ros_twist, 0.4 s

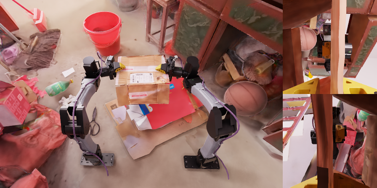R 428 -39 355, 17 99 0, -4 0 -100, 3. L 439 153 348, 25 -97 -1, 6 0 100, 16. Camera -115 21 966, 53 3 -85, 3 -100 -2

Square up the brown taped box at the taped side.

right_twist: {linear: {x: 0.001, y: 0.003, z: -0.001}, angular: {x: 0.00, y: 0.00, z: -0.01}}
right_gripper: {position: 0.000}
left_twist: {linear: {x: -0.074, y: 0.070, z: -0.010}, angular: {x: 0.00, y: -0.02, z: 0.05}}
left_gripper: {position: 0.016}
